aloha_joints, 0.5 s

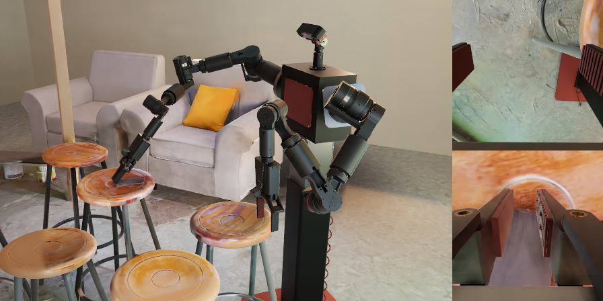R joints -26 52 29 -70 44 59 59, 747 -259 787, 63 0 -78, 3 -100 2, 21. L joints 51 71 -96 -112 -49 143 -51, 366 481 873, -3 2 -100, 3 -100 -2, 86. Camera 944 1676 1605, -32 -88 -34, -94 34 0
[0.896, 1.233, -1.677, -1.961, -0.848, 2.502, -0.881, 1.00, -0.451, 0.910, 0.509, -1.225, 0.762, 1.026, 1.027, 0.24]

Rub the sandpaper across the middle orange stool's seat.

[0.896, 1.233, -1.677, -1.961, -0.848, 2.502, -0.881, 1.00, -0.467, 0.855, 0.476, -1.400, 0.734, 1.093, 1.142, 0.26]
